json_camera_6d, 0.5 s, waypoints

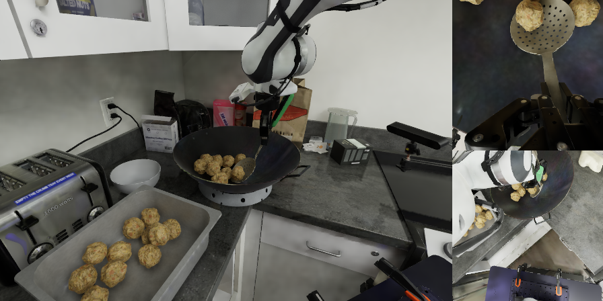R 129 -34 735, 2 86 50, 26 -49 83, 17. Camera 492, 1 -89 -46
{"arm": {"position": [0.129, -0.034, 0.735], "rotation": [-0.966, -0.109, 0.235, 0.257, -0.491, 0.832], "gripper": 0.017}}

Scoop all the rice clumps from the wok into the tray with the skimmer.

{"arm": {"position": [0.127, -0.033, 0.740], "rotation": [-0.966, -0.144, 0.215, 0.258, -0.477, 0.840], "gripper": 0.000}}
